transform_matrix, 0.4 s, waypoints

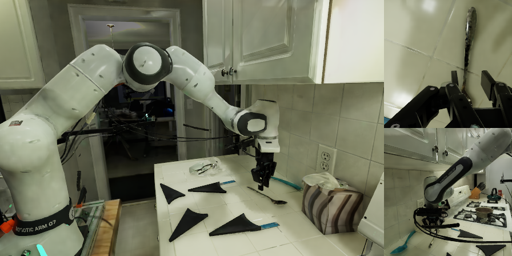R 713 89 48, 0 0 -100, 92 38 0, 36. Camera 282 -526 462, 22 95 -23, 97 -24 -4
matrix: -0.383 0.924 0.005 0.713 0.924 0.383 -0.004 0.089 -0.006 0.003 -1.000 0.048; gripper: 0.036

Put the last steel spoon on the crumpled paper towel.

matrix: -0.329 0.944 -0.005 0.714 0.944 0.329 -0.007 0.091 -0.005 -0.007 -1.000 0.032; gripper: 0.035
